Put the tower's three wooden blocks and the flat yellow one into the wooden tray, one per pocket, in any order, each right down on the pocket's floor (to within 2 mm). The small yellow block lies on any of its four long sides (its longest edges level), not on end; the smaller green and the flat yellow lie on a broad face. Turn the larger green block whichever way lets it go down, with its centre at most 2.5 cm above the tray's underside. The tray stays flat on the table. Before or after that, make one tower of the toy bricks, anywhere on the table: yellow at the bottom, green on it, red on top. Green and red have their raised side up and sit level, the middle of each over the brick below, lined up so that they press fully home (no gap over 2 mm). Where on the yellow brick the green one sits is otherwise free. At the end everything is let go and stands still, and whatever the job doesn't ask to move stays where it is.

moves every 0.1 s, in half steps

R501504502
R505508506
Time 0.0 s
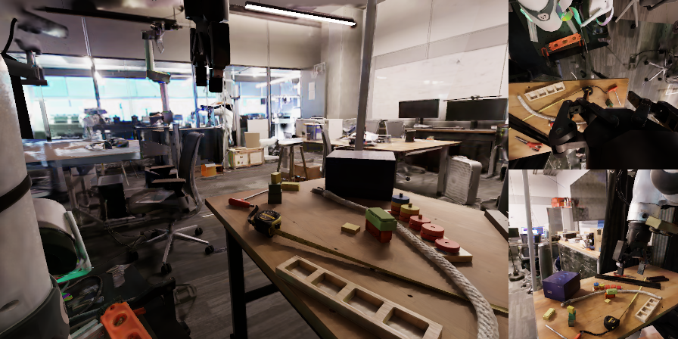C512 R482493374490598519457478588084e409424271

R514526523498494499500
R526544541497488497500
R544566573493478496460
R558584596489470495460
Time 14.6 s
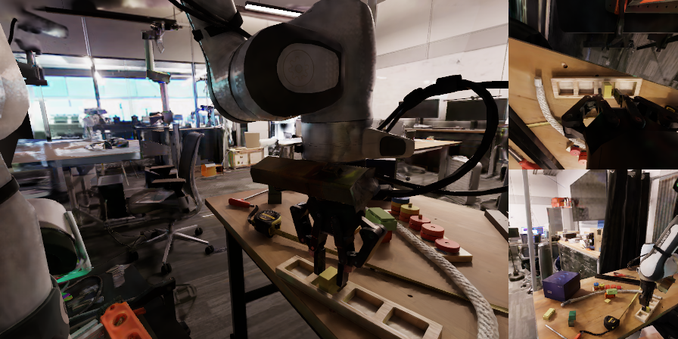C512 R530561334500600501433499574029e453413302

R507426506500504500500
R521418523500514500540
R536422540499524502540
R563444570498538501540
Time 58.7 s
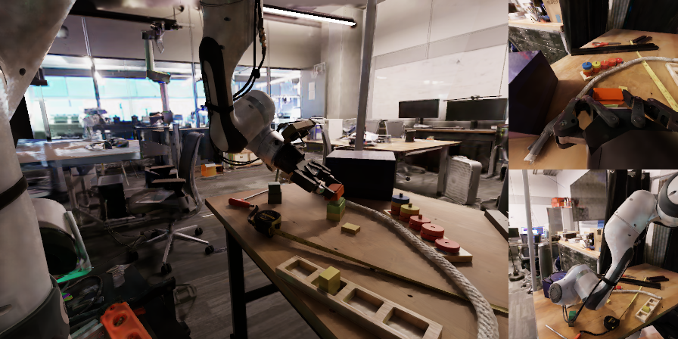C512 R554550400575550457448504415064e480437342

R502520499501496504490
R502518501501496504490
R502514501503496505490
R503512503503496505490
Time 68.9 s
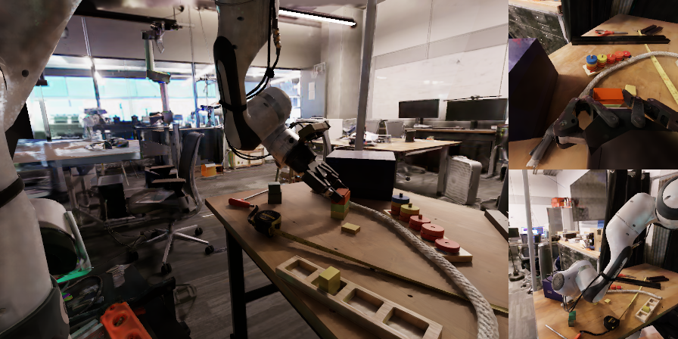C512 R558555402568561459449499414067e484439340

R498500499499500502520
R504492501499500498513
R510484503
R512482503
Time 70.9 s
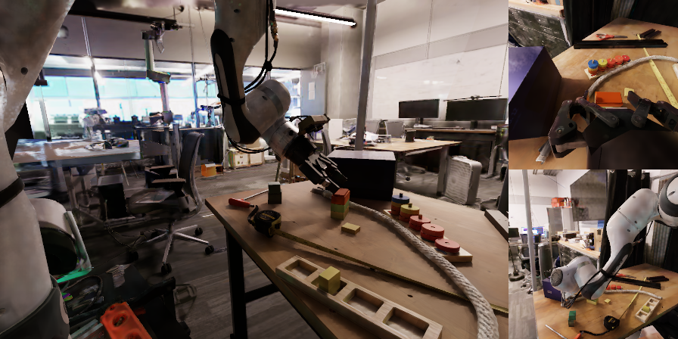C512 R559548403568561459449500414082e482436339

R459440513513524520472
R438468526522540531475
R427490537528550539484
R418506547535558543493
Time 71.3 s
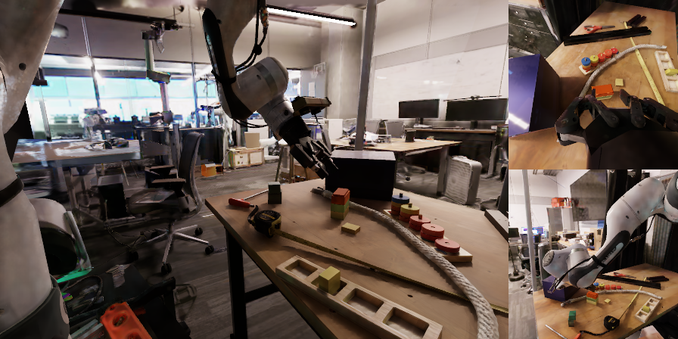C512 R549540407552573455434501425055e480434337

R415512557542562543500
R413518562547566540500
R413522564550570537500
R414520567553570532500
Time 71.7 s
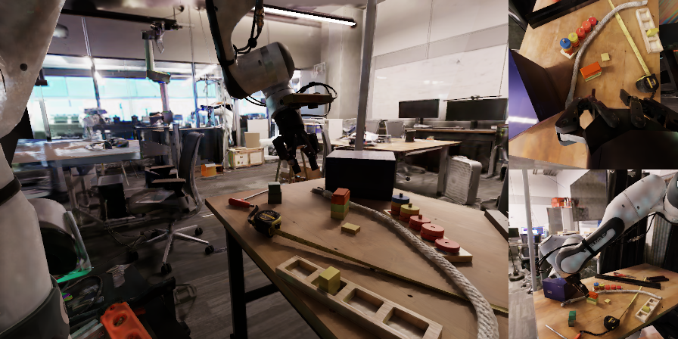C512 R535541415523589462414500449055e481434336

R415520571557570527500
R417516570558568521500
R416512561558568517500
R426516541549558512500
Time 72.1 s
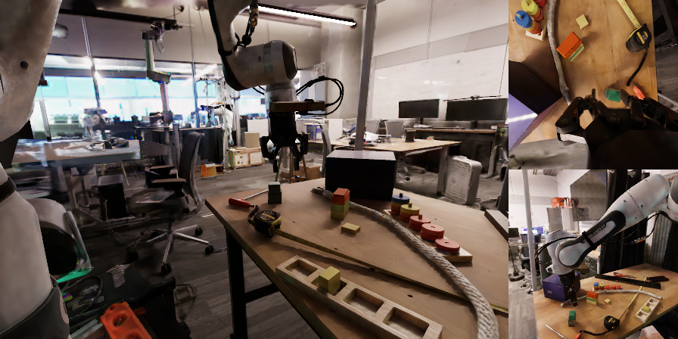C512 R523543427503599485402500478055e482432333

R436522525540550507500e463462471
R458526509526536503500e470472481
R473528499516526501500
R491518493511518499500
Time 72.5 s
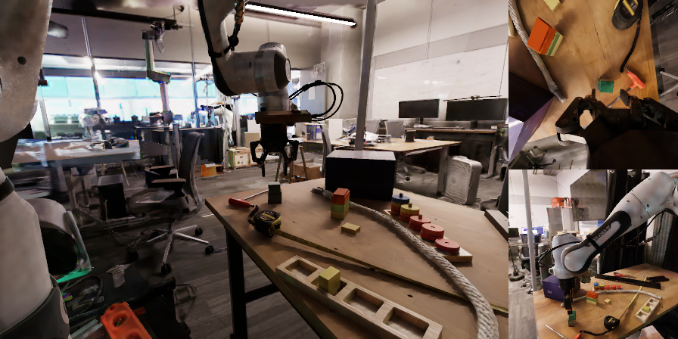C512 R516547430499600497400499493055e480430330

R500508494507514498500
R504500493506512500500
R504496493504510499500
R504496495504510499500
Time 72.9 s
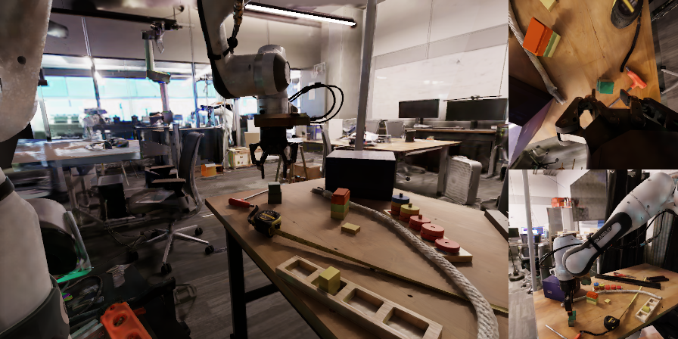C512 R516548430499600498400499495055e480430330

R502496494504508499500
R502498494502506499500
R499498496
hold
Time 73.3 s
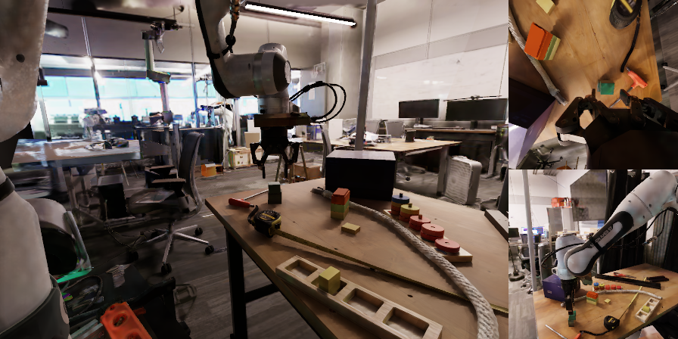C512 R517548429500600500400500498055e479428329

hold
hold
hold
hold
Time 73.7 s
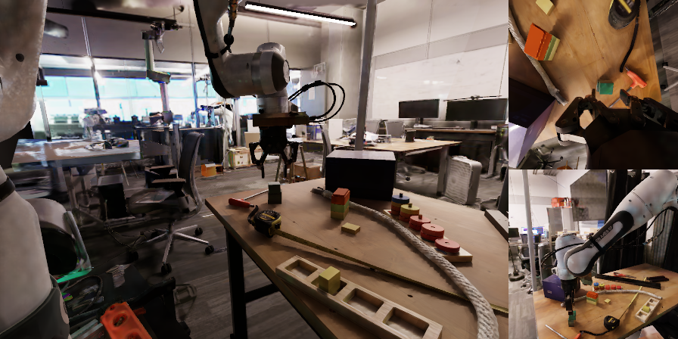C512 R516547429500600500400500498055e478428330

hold
R502504501
R500508500
R500516500
R498526499
R498532499
R498538499
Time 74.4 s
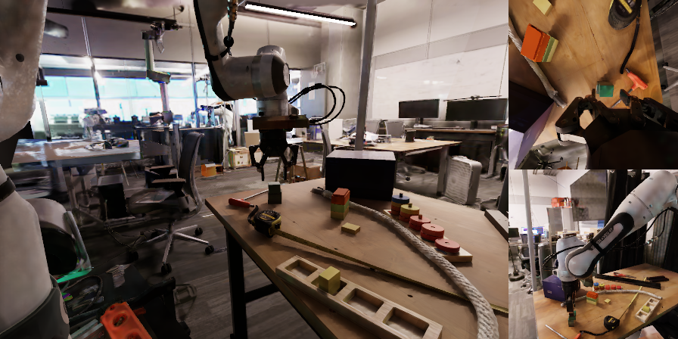C512 R516550428500600500400500498055e478428330

R499532502
R501528504
R505518506
R505514506
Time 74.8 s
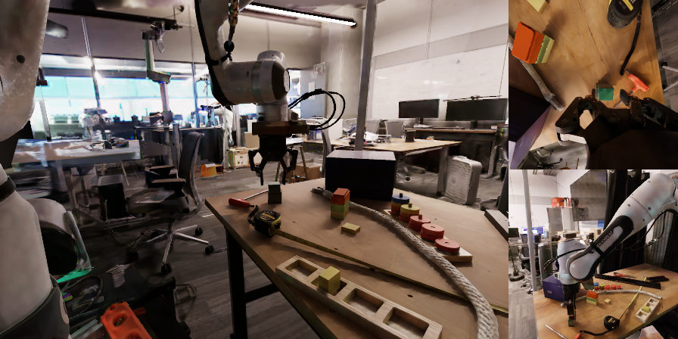C512 R515552428499600500400499499055e479429330

R507510506
R507510506
R507510506
R507510506
R505508506501500498460
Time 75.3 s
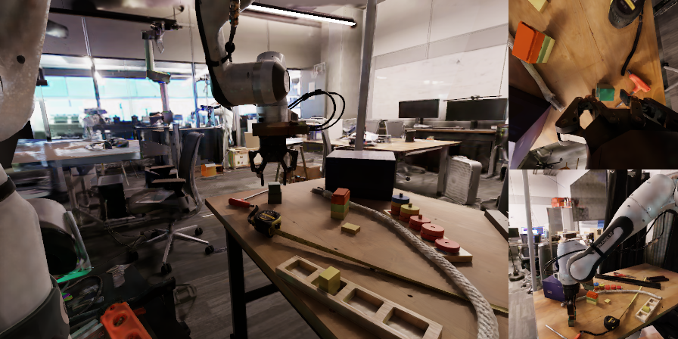C512 R516553428500600500400500498054e479429330

R502506507501500498460
R503502505500500500460
R501500504500500500460
R503498505500500500466
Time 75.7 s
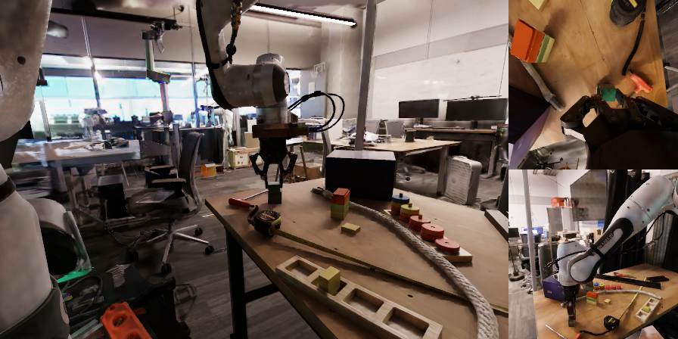C512 R516554428500600500400500498033e480430331

R501498504500500500467
R501498504500500500467
hold
hold
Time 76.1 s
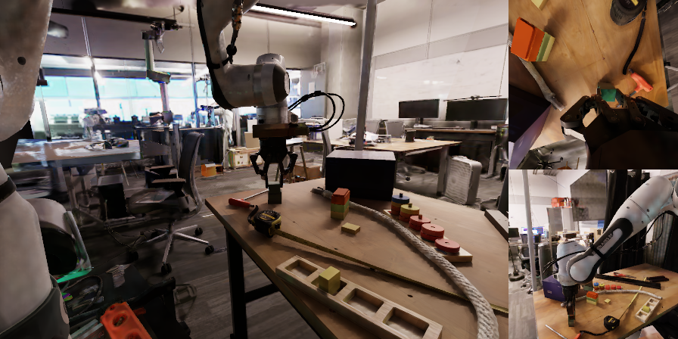C512 R516554429500600500400500498033e480430331

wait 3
R499490498
R499480498
R498456491
R499434483499504502490
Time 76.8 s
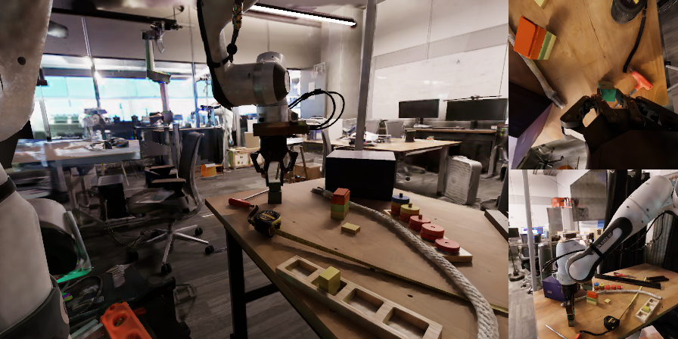C512 R516552430501600501400501498033e480430330

R497436451499512502490
R497444422499518502490
R497464372498528501490
R494482332498538501490
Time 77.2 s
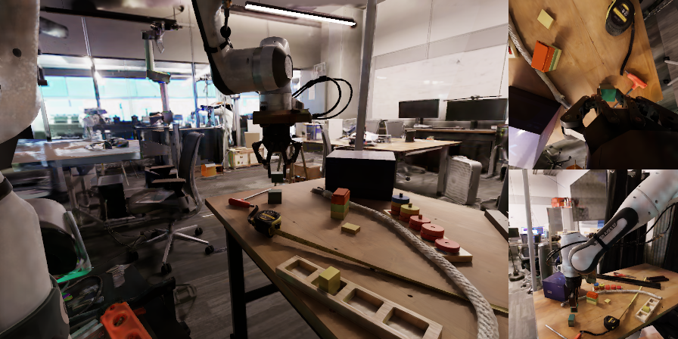C512 R518545423499600501400499509033e474425325

R494490303498546501490
R495492286499550498490
R495490278499552496490
R496490276500552492490
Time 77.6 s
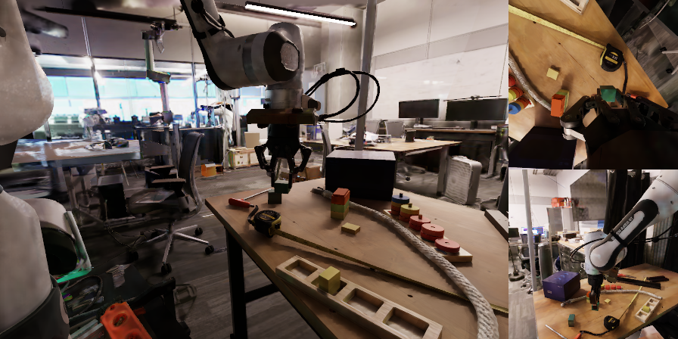C512 R519546397496600500406496534033e461417316

R498490275500554492490
R501490273501554490490
R501490280501552490490
R501492288501550490490
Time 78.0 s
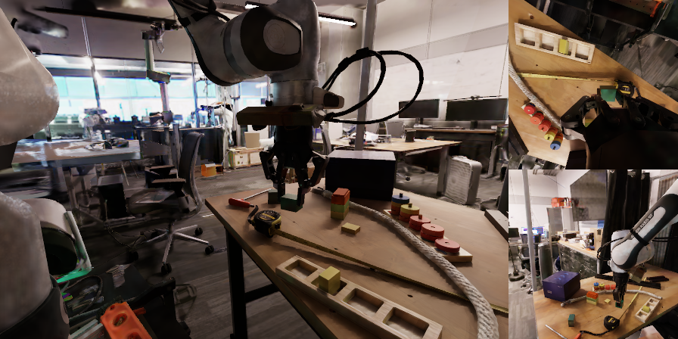C512 R520545367496600500419497558033e443413310

R498510318500544492490
R497528345502536492490
R494552390502526492490
R492570425504516495490
